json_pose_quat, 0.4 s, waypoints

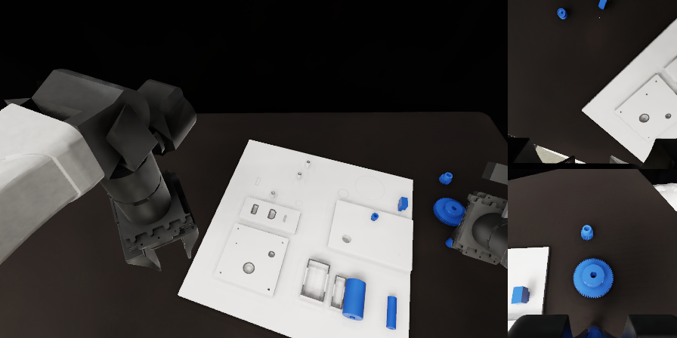R 400 -409 40, 65 -26 -71, -37 -93 0, 13. L 326 81 144, 4 3 -100, 42 -91 -1, 40. Camera 175 -36 559, 59 0 -80, 0 -100 -1
{"right": {"position": [0.400, -0.409, 0.040], "rotation": [0.073, 0.909, -0.173, 0.373], "gripper": 0.013}, "left": {"position": [0.326, 0.081, 0.144], "rotation": [0.009, -0.976, -0.216, -0.025], "gripper": 0.040}}

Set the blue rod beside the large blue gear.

{"right": {"position": [0.397, -0.411, 0.037], "rotation": [0.071, 0.909, -0.176, 0.371], "gripper": 0.000}}
